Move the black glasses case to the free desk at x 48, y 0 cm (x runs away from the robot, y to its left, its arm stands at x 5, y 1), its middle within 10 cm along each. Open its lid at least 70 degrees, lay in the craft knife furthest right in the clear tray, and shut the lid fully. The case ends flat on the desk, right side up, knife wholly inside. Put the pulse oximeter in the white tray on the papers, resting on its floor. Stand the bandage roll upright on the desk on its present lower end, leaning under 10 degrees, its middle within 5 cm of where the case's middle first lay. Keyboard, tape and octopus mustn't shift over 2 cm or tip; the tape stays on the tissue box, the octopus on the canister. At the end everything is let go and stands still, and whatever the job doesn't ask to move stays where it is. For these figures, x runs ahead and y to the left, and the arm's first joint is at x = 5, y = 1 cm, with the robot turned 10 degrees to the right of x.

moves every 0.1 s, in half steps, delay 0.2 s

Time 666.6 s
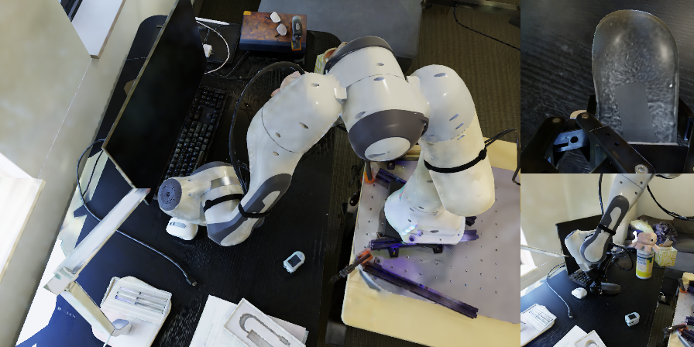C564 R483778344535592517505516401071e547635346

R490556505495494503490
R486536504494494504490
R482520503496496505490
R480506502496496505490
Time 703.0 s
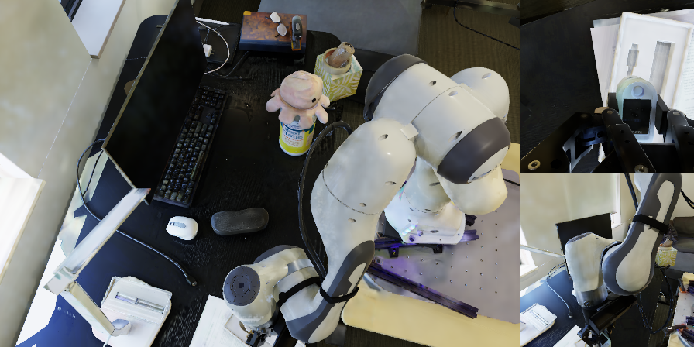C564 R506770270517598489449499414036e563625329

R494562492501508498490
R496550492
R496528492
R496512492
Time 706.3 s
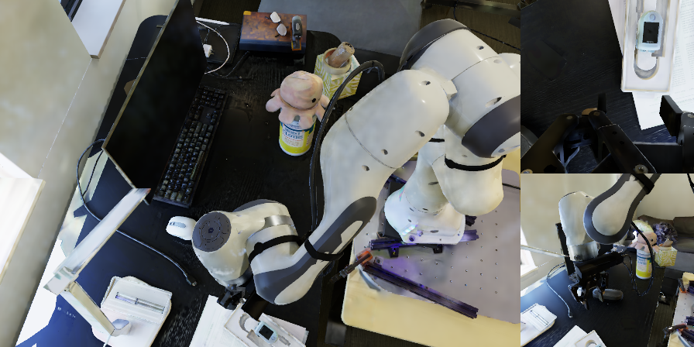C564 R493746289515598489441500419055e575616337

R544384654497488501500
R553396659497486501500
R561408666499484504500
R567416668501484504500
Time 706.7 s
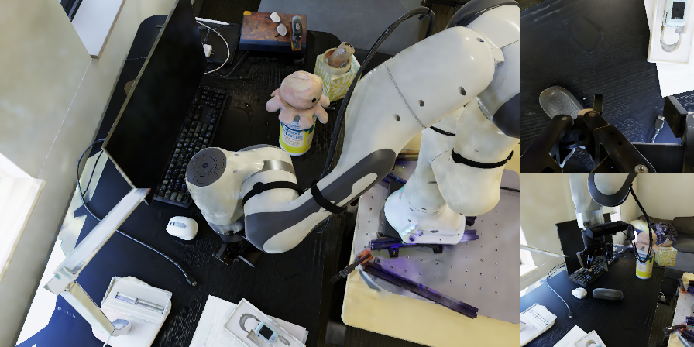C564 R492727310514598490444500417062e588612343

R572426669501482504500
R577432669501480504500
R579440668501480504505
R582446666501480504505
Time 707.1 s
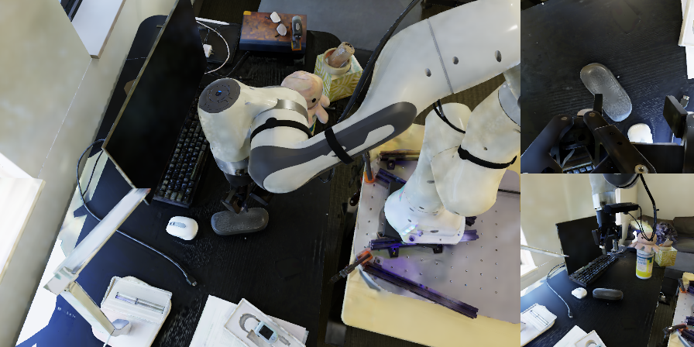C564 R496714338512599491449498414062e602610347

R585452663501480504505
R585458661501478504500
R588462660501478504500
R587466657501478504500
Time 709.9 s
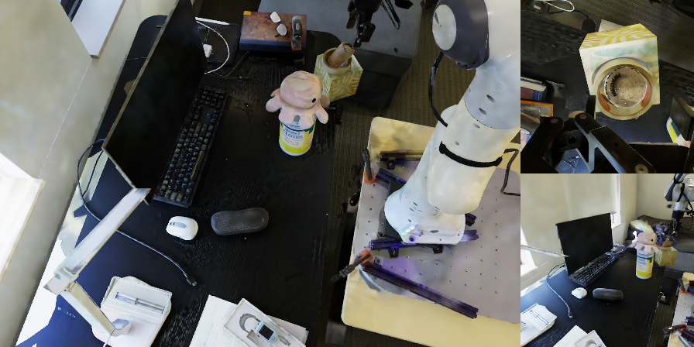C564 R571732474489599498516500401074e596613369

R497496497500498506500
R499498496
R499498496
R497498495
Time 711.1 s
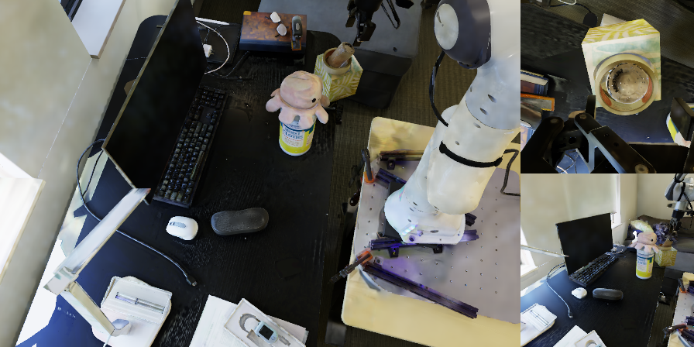C564 R570731474486599498518501402074e597613369

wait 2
R494528500500498500500
R486554497500496500500
R484580499
R490596505502496494500
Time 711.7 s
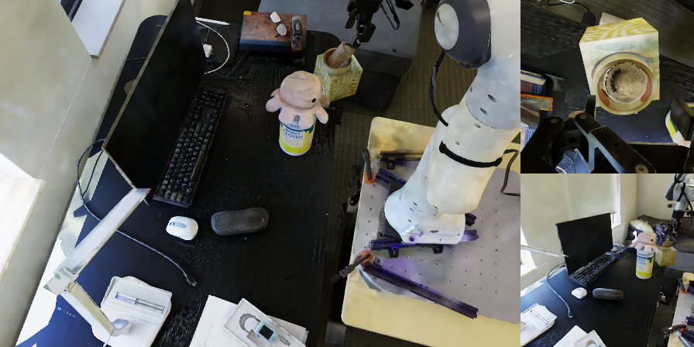C564 R569732473485599497518500402074e596613370

R497590509501496492500
R504578514501498492500
R507552517503498492500
R506530519504498495500
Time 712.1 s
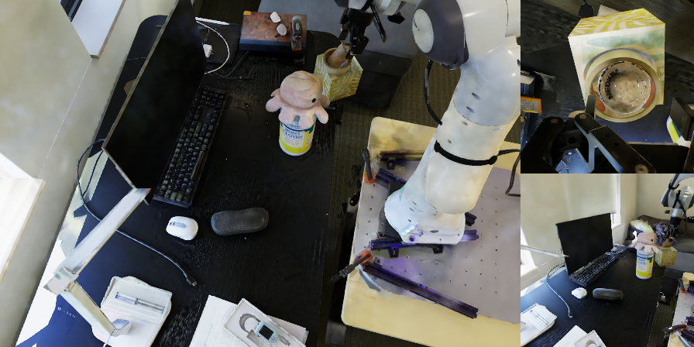C564 R566743471484599496519499402074e589615372

R506512519
R503504518
R503502518503500499460
R501502515503500499460
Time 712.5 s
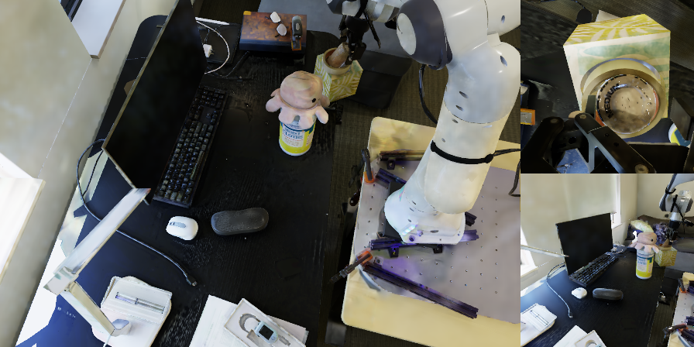C564 R567748471486599496520499402074e584617375

R501502515503498499460
R503504511501498496460
R502504507501500498460
R501506503499500497460
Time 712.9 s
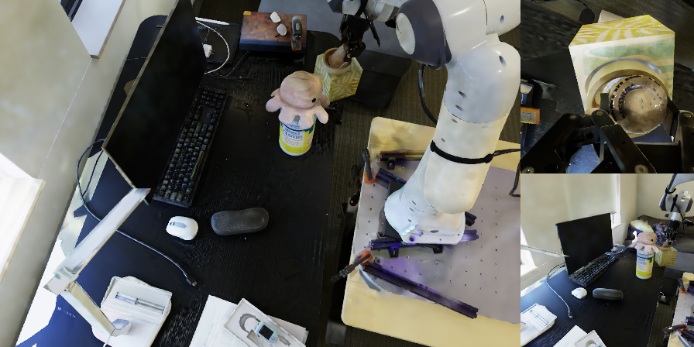C564 R567748472485599497520500402051e584617375

R502506501499500497460
R503504499499500497460
R507492498
R509478497
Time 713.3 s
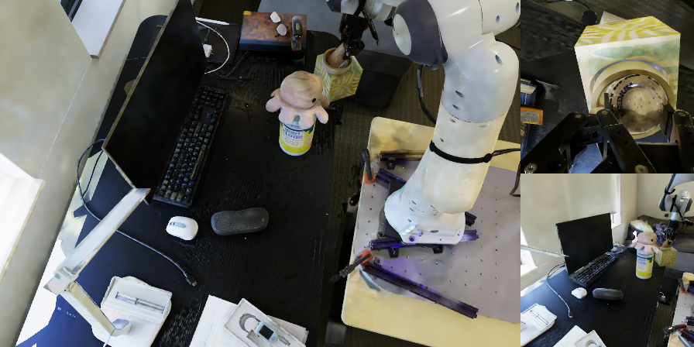C564 R566748473486599498520501402044e583618375

R513464498
R516452497
R515430494
R511412491
R508406488498502506490
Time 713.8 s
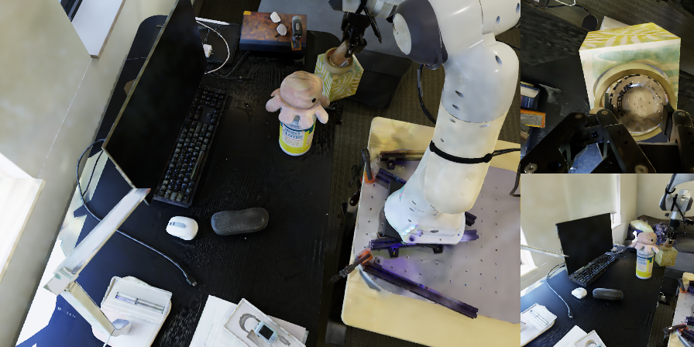C564 R569746475488599498521501402044e584617375

R507408485497502508490
R504430482497502508490
R501454479496502505490
R497472478
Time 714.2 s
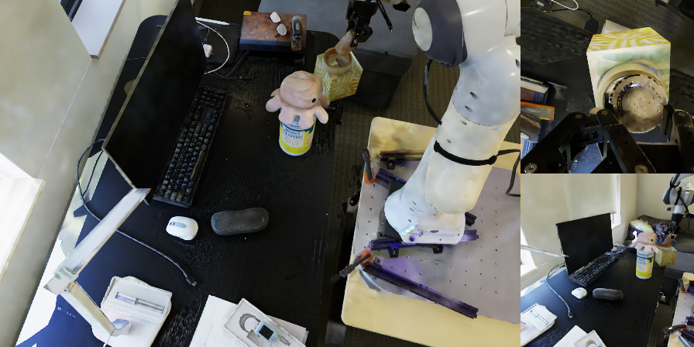C564 R571737476489599499521501402044e589615373

R496482480
R496486480
R498486480
R497488484
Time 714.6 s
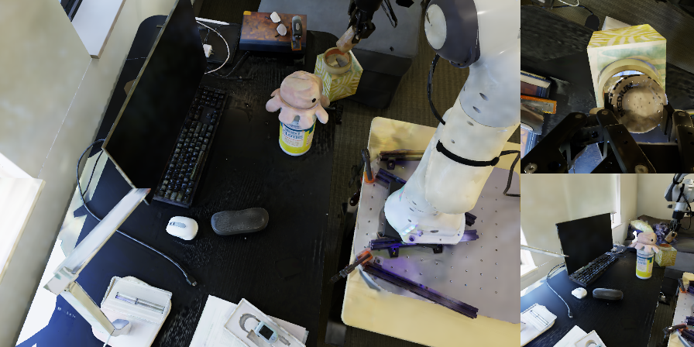C564 R571733476487599499521501402044e594614371

R498490487
R499494491
R500500494
R499502496
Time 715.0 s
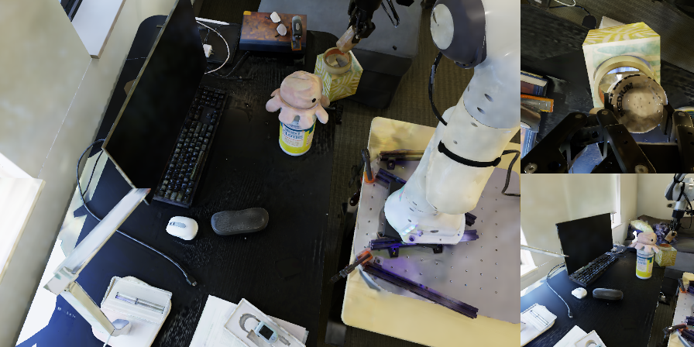C564 R571731474488599498520500402044e595613370

hold
hold
R501502504
R501502504
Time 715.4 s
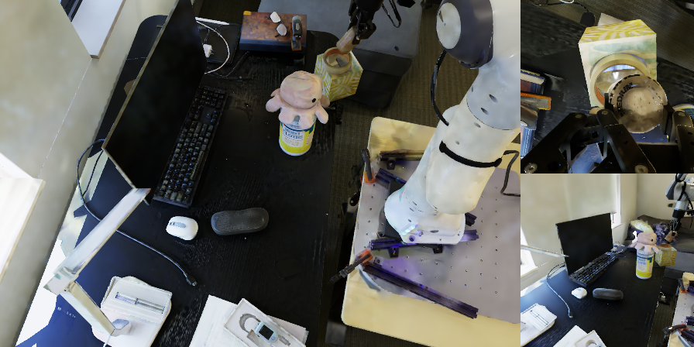C564 R571731473486599497520500402044e597613369

R503502505
R503502505
R503502505
R503502505
R472498501499508496490
R444496496499518491490
R396490491497530484490
R356486488495538477490
R333488482492546472490
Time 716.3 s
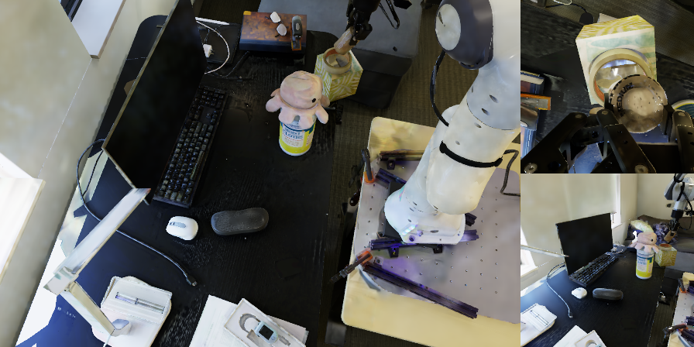C564 R567731472488599497515498401044e596613369

R330494479489550469490
R337516471489554465490
R345534465489556463490
R353560453489558465490
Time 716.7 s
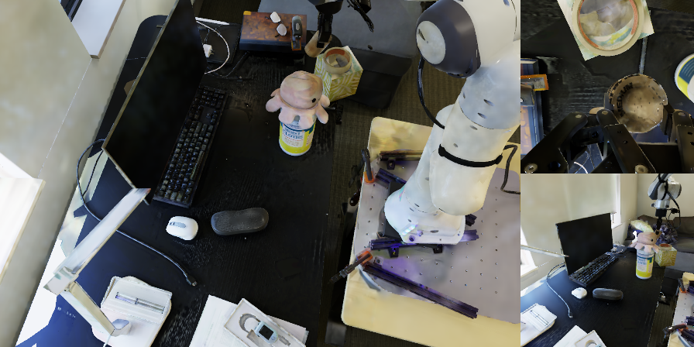C564 R542728467496600495492495401044e586615368

R356580444488558466490
R368598435487558468490
R376610429487556468490
R384616425487554468490
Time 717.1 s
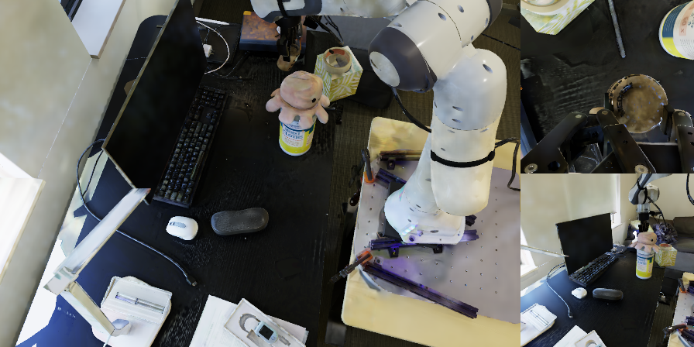C564 R520735457510599489463494407044e568622368

R386620424487554470490
R397618430488548473490
R407616437489544477490
R434612459491532484490
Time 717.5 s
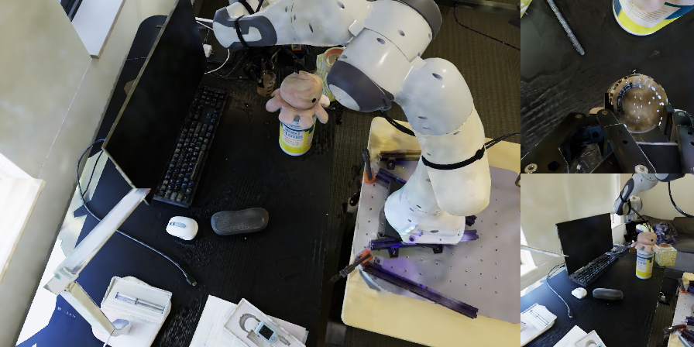C564 R503751445520596481438497421044e552634368

R454606474491522489490
R474594489492514493490
R484584497491510497490
R487568500491506501490
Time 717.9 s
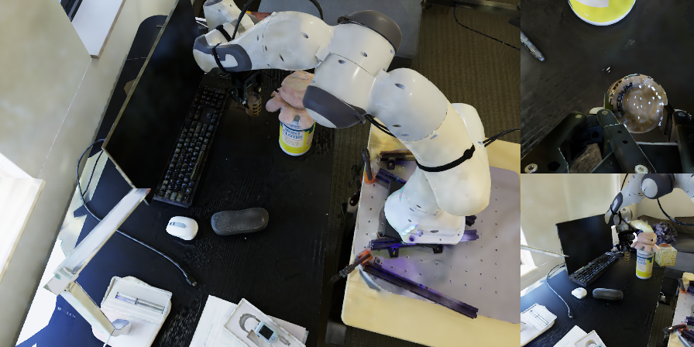C564 R494764438525594477428502431044e542645369

R487558500492506504490
R485542499492504504490
R484530497492504504490
R484522497494502504490
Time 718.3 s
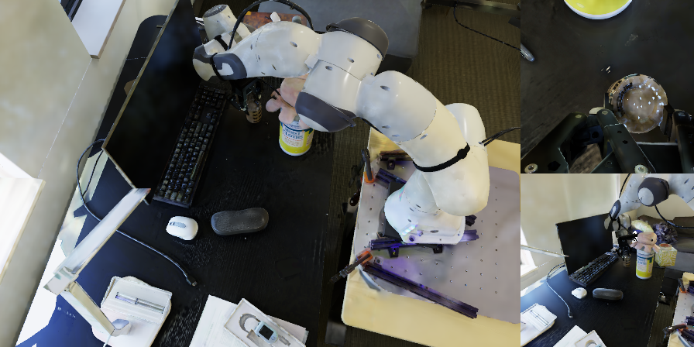C564 R494774438527593475426503433044e539651371

R485518495494502504490
R487518494494504504490
R489518494492504504490
R491516495495502503490
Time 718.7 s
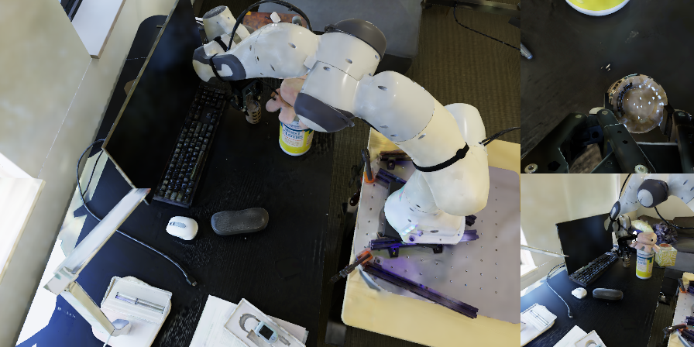C564 R494775438527593475426503433044e538652372

R496512499
R498506499
hold
hold
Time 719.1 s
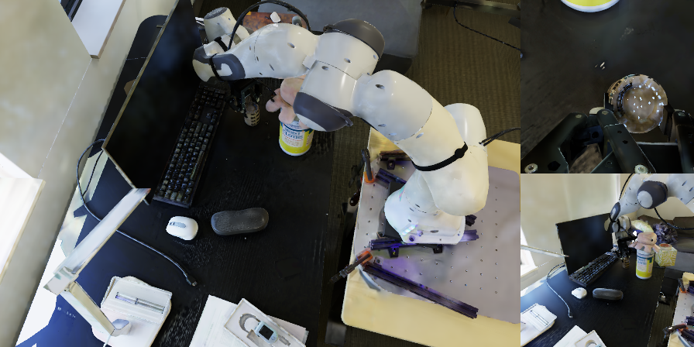C564 R493777438525593473425501434044e538654373

hold
R503498497
R503498497
R503498497
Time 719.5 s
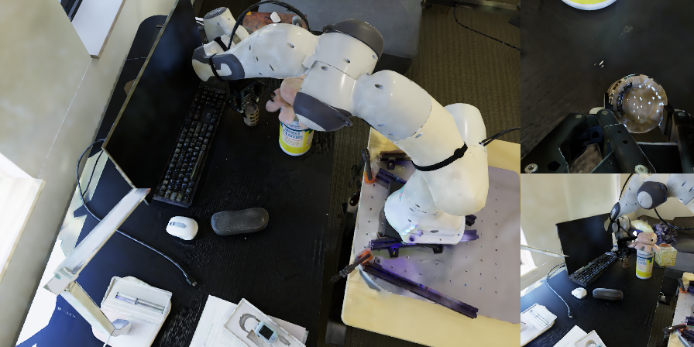C564 R492778438525593473425501434044e538654373

hold
hold
hold
hold
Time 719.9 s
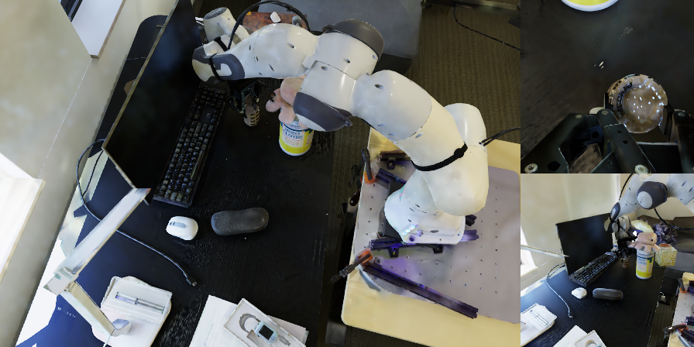C564 R492778438525593473425500434044e538654373

R500498500500500500531
R500498500500500500531
R500498500500500500531
R500498500500500500524
R500498500500500500515
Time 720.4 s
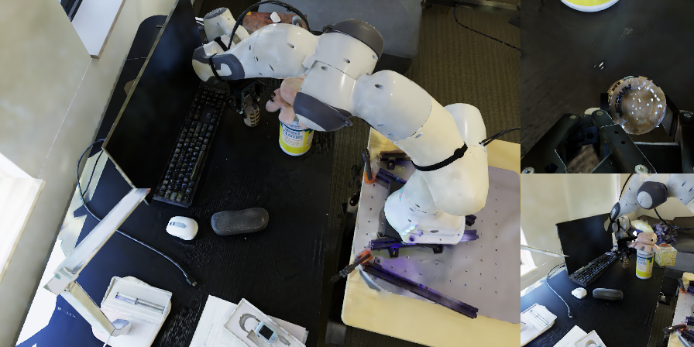C564 R492778438525593472425500434055e538654373

R500498500500500500506
R494476506
R489454513
R482426522
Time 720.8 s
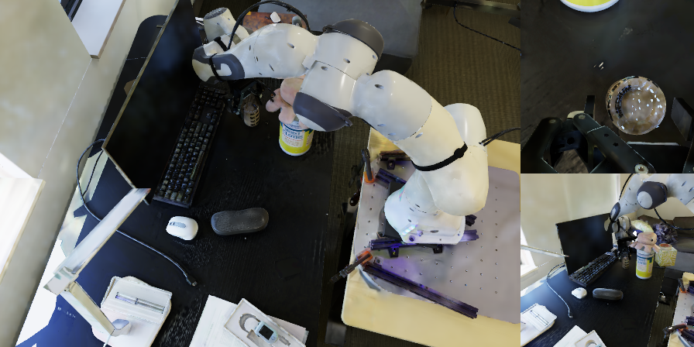C564 R492777437525593472425500434075e538654373

R480406527
R485388527
R492380525
R498394518
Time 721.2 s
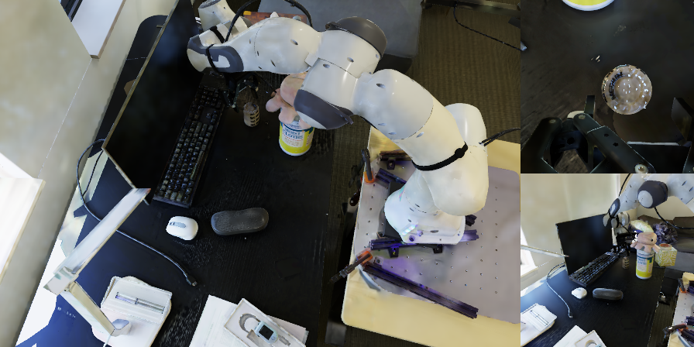C564 R489771439524593472426499433075e539653374

R503412511
R506446506503504497500
R509474503504504495500
R511490504504502495500
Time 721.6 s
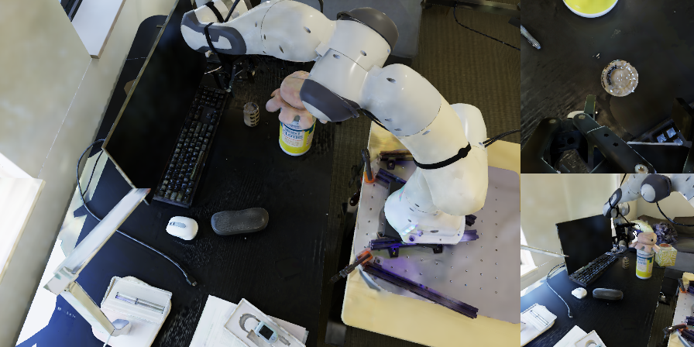C564 R487753442523593471426497433075e542648374

R513498504504502493500
R511498504504502495500
R511498504504502495500
R508498503
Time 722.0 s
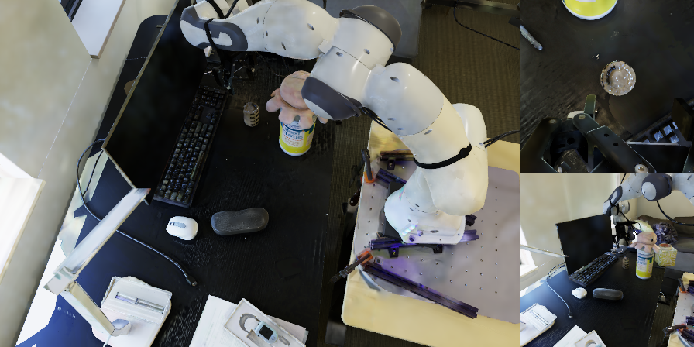C564 R487751442523593471426498433075e543647374

R504498499
hold
hold
hold
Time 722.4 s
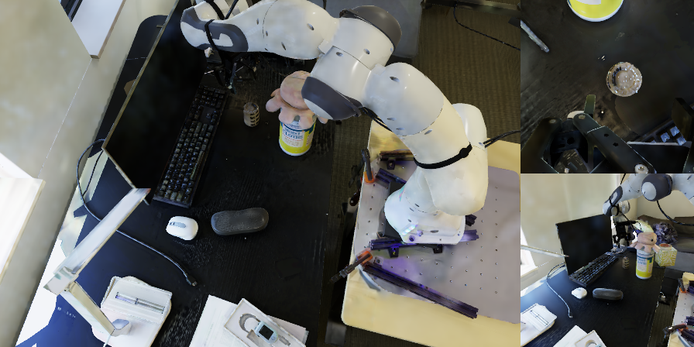C564 R488751443525593472425500433075e543647374

hold
hold
hold
hold
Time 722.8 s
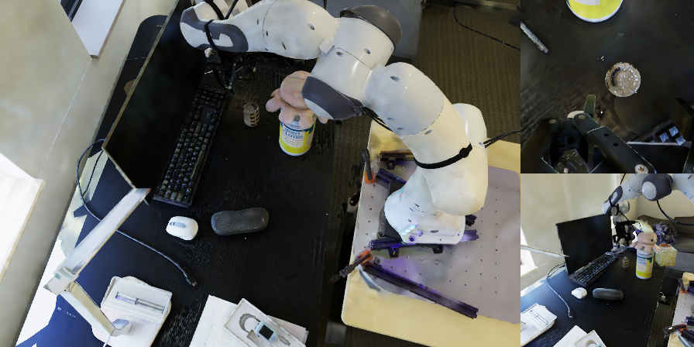C564 R488751442525593472425500434075e543647374

hold
hold
hold
hold
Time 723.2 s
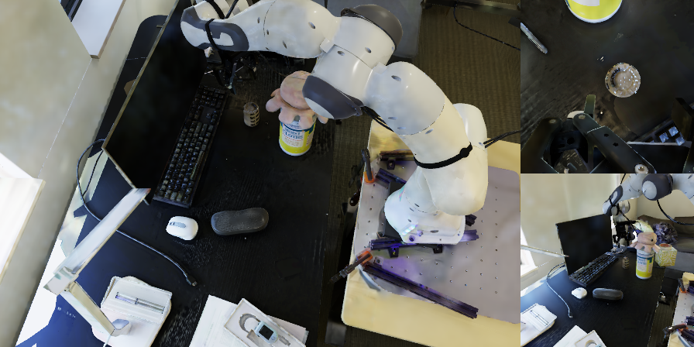C564 R488751442525593472425500434075e543646374

hold
hold
hold
hold
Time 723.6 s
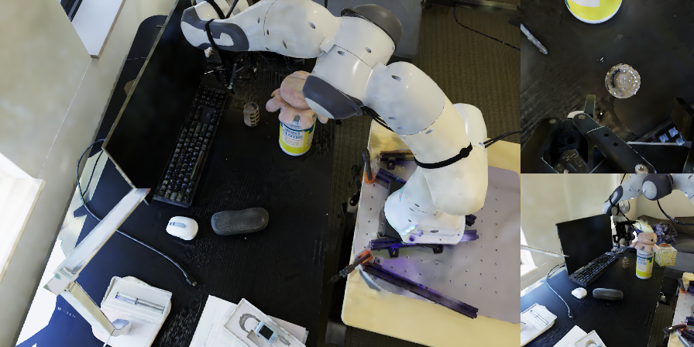C564 R488751442525593472425500434075e543646374

hold
hold
hold
hold
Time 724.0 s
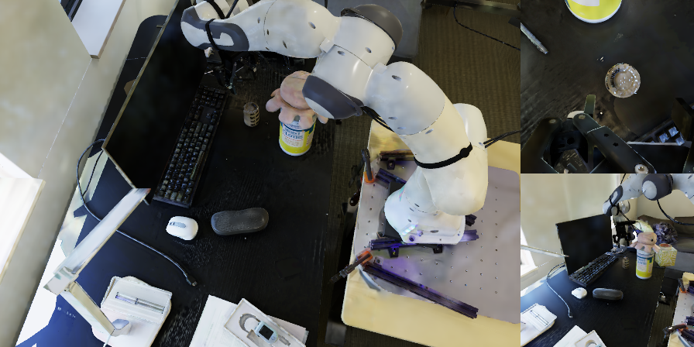C564 R488751442525593472425500434075e543646374

hold
hold
hold
hold
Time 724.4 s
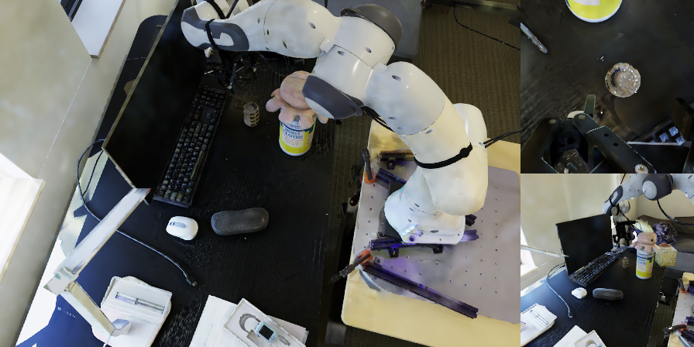C564 R488751442525593472425500434075e543646374

done
